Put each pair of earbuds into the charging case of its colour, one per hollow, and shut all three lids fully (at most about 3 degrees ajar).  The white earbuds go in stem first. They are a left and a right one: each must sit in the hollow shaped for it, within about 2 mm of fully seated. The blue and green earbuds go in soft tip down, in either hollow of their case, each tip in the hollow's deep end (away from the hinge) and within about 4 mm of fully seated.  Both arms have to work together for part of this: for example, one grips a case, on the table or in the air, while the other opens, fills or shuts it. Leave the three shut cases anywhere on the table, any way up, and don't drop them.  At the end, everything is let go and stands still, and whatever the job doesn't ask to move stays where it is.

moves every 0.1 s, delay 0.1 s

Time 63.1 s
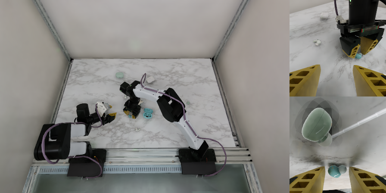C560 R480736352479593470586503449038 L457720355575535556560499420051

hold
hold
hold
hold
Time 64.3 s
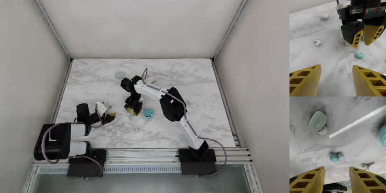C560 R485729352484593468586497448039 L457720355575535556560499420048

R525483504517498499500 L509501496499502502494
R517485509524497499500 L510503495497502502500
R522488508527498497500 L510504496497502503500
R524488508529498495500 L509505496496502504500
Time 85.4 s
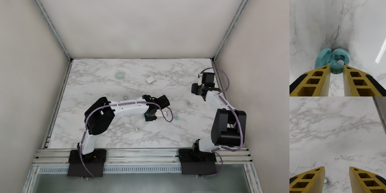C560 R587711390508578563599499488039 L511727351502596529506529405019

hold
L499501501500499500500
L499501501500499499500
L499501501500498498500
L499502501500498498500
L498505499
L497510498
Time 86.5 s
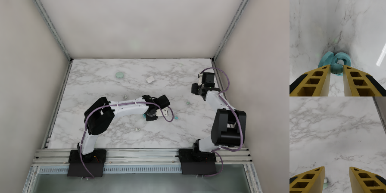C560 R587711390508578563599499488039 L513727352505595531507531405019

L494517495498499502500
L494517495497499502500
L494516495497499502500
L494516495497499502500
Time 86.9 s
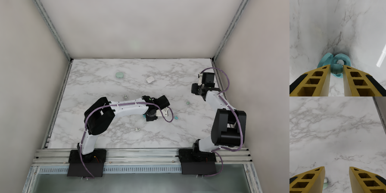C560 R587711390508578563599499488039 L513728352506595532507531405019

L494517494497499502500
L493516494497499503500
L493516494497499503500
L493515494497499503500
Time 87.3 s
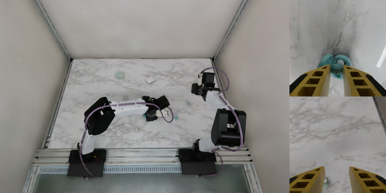C560 R587711390508578563599499488039 L513729352506595532507531405019

L493515494497499503500
L494513495497499503500
L496510497498499502500
L498509498
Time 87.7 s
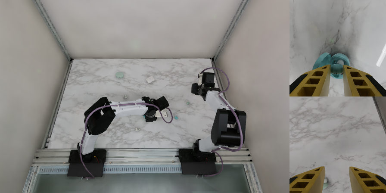C560 R587711390508578563599499488039 L512730352505595531507531405019

L498508498
L498507498
L499506499
L499503499
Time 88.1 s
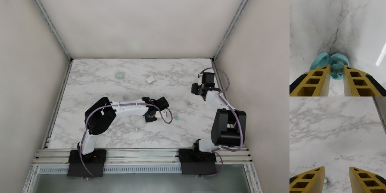C560 R587711390508578563599499488039 L511731351504595531507530405019

hold
hold
hold
L500500500500500500514
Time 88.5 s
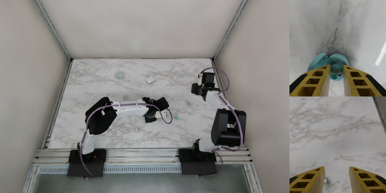C560 R587711390508578563599499488039 L511732351503595530507530405019

hold
L500500500500500500496
L499501499499500500492
L499501499499500500493
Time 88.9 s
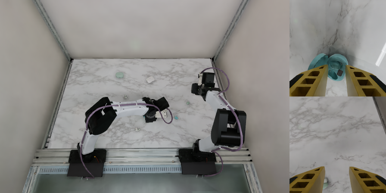C560 R587711390508578563599499488039 L511732351504595531508530405025

hold
hold
hold
hold
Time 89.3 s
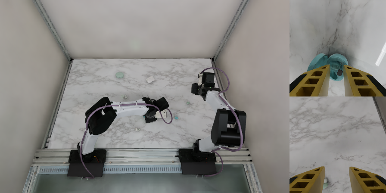C560 R587711390508578563599499488039 L511732351504595530507530405021

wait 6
L498495499
L496489498500500502500
L496478496
L497468495
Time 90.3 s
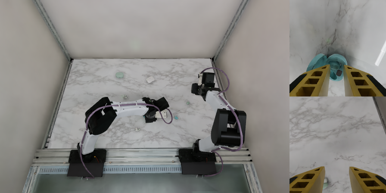C560 R587711390508578563599499488039 L511732351504595530507529405021

L493456504501497500500
L489447514502494498500
L488446516503494498500
R491502488501502500500 L482455522503492497500
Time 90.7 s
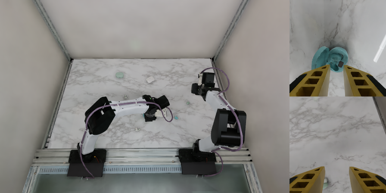C560 R587711390508578563599499488039 L509727352500596528508528404021

R482504477503504500500 L479467525503491497500
R478505469505506499500 L478476524503491497500
R477503471508509499500 L486478517503494497500
R481500474512514499500 L493478509503497497500
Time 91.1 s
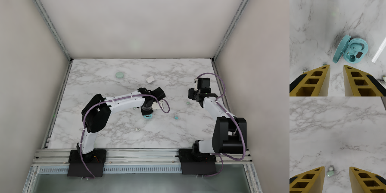C560 R580713381509578562599498489039 L504723359498596528517528406021

R483500475513516499500 L499478503503499497500
R484500475514518499500 L500478502503500497500
R486499476514519499500 L500478502503500497500
R487500475514520499500 L500478502503500497500
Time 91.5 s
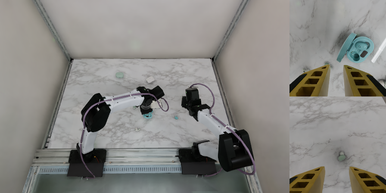C560 R570716370514573567598496483039 L503723360498596528518528406021

R489501474514520500500 L500479502503500497500
R490502472514521500500 L500484502502500498500
R492504469513521499500 L501490502
R494508467512522498500 L500497502
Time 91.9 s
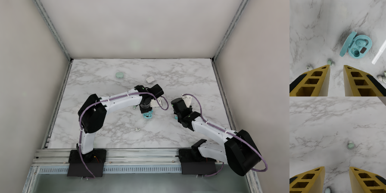C560 R560717361520565573597499474039 L503718360501595530519529406021

R498513466511523496500
R502512469511522494500 L499502501
R505503478512520496500 L500502501
R505498487512517498500
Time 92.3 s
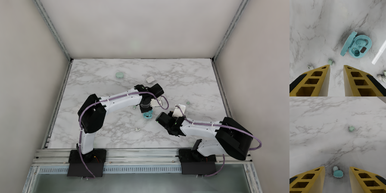C560 R553723350531560573593497463039 L503717360501595530519529406021

R506499491511513498500
R506502492508509496500
R505502494507507495500
R504500496506505495500
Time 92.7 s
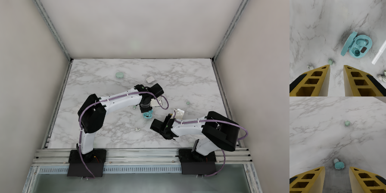C560 R551726347537557573588502453039 L503717360501595530519529406021

R503499497506504494500
R504498497505503493500
R504499497505502492500
R504499497505502492500
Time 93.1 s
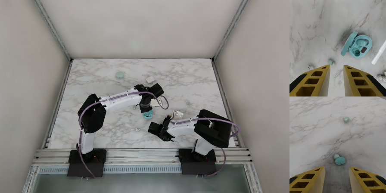C560 R550728345539556573587505450039 L503717360501595530519530406021

R505497498504502492500
R506494500504501492500
R508492501504501492500
R508493501503500491500
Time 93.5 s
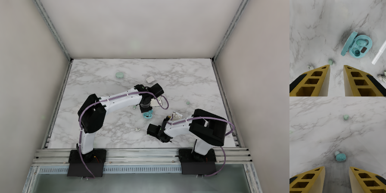C560 R549729345540555573586506449039 L503717360501595530519530406021

R508493501503500491500
R508493501503499491500
R508494500502499492500
R506495500501500493500
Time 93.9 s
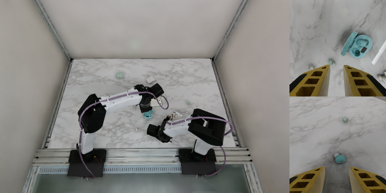C560 R550728345542553574586504449039 L503717360501595530519530406021

R505497500500500495500
R503499500
hold
hold
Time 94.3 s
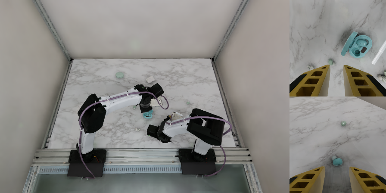C560 R551727345544550575586500449039 L503717360501595530519530406021

hold
R501503501500501501500
R501505503
R503511507500503501500
R504515509501504501500
R504516510501504501500
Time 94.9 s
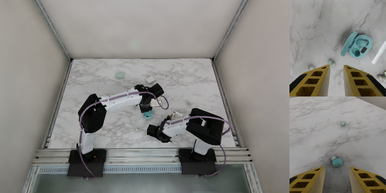C560 R551728345545550574585500448039 L503718360500595530519529406021

R502514509501503502500
R501512508501502502500
R502512507
R502512507
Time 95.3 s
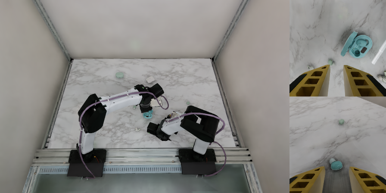C560 R553731348548549572583500444039 L503718360500595530519529406021

R503512507
R503510506
R502509505
R501508504
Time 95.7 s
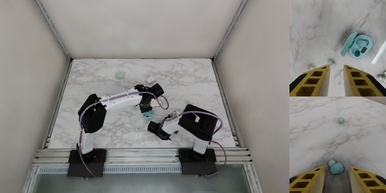C560 R553734349549549572583500444039 L503718360500595530519529406021

R501507503
R502506503501500500495
R502505502501500500495
R503505502501500500492
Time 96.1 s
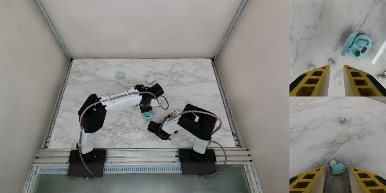C560 R553734350548549572583500444037 L503718360500595530519529406021

R502504502501501501495
R502504501
R502504501
R501503500
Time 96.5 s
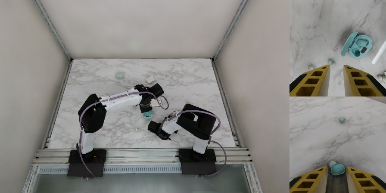C560 R554735350549549572583500444030 L503718360500595530519529406021

hold
R500500500500500500495
R500500500500500500495
R500500500500500500492
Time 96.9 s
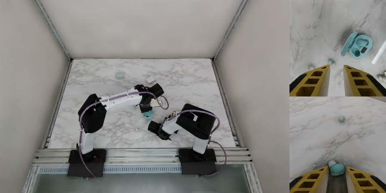C560 R554736350549549573583501444027 L503718360500595530519529406021

R500500500500500500494
hold
hold
hold
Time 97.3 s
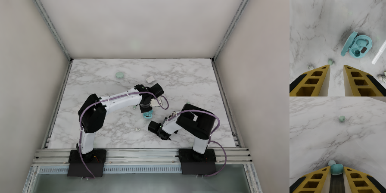C560 R554736350549549573583501444021 L503718360500595530519529406021

hold
R500500500500500500495
R500500500500500500495
R500500500499500500492
R500500500500500500495
R500500500500500500495
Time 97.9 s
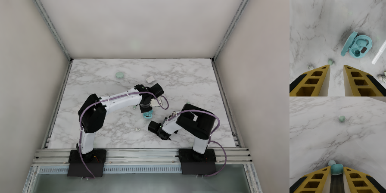C560 R554736350549549573583501444019 L503718360500595530519529406021

R500500500500500500506
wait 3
R500496500 L494488506500496500500
R501491499499500499500 L487475512500493501500
R501488499 L483467516500490501500
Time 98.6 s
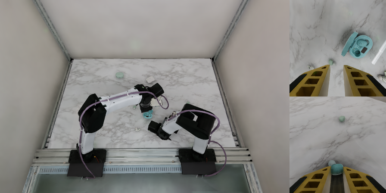C560 R554736350549549572583501444019 L503716361501595530520530407021

R496473499496497498500 L473466523499488501500
R489459500494494497500 L464470527497487503500
R484459500491491495500 L460478529496488504500
R483468499487489493500 L462484528496490504500
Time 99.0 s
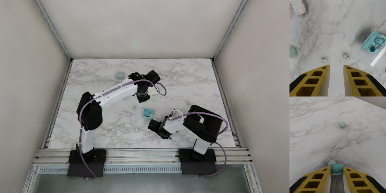C560 R553728351547549573584500446019 L497704373500594533531531410021

R488481496484488490500 L467489521495493504500
R486486495482488490500 L470492521496494503500
R481485496483487492500 L470494523496494503500
R478484497484487494500 L470495523496494502500
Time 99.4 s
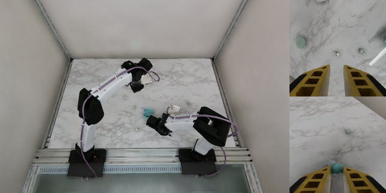C560 R550723351545553572588488454019 L489699383495595532540531414021

R477484497484487495500 L472505524497491502500
R475484496483486495500 L474514523497490501500
R475485496484487495500 L478519519497490501500
R471485495482485494500 L487514511498493501500
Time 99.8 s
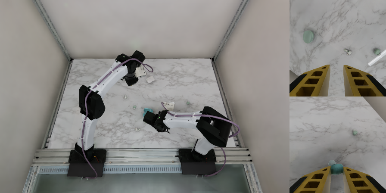C560 R543719352541560569591475468019 L479700394491595530549531418021

R467485494480484493500 L495506505499495500500
R463488494478482492500 L501499501501497499500
R462492493477481490500 L502497500501497499500
R464496492476481489500 L501499498
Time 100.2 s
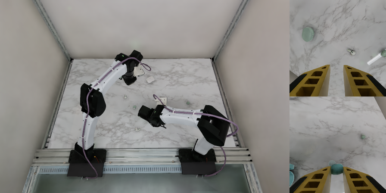C560 R533714354535568564593467485019 L476702397489595529551530419021

R465497491476481489500 L501499498
R465499491476481489500 L501500498
R466500490476481489500 L501499498
R468502490476481489500 L501500498
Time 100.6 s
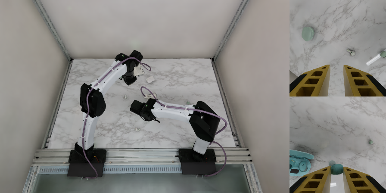C560 R522713355532577556590457508019 L476702397489595529553530421021

R470504490476481489500
R473506490476481489500
R475508490476481490500
R478511489476482490500
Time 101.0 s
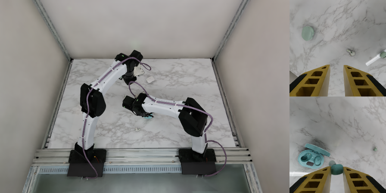C560 R513714356532583546581451532019 L476702397489595529554530421021

R480512489476482490500
R484515489479485492500
R489515490483489494500
R493514491486492496500
